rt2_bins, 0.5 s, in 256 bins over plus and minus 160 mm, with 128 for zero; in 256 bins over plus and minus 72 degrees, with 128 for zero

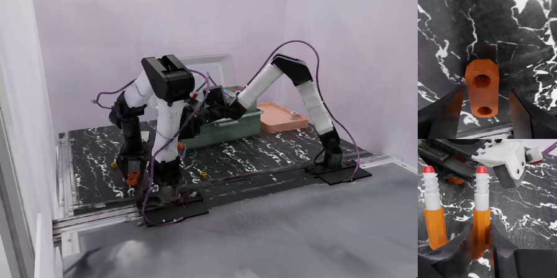R 236 214 122, -1 98 -20, 97 6 25, 17. L 177 375 24, 14 -7 -99, -44 -90 0, 51. Camera -919 553 583, 86 -35 -37, -38 -93 0

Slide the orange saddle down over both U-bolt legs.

0 128 128 128 128 128 128 255 128 127 128 129 128 127 230
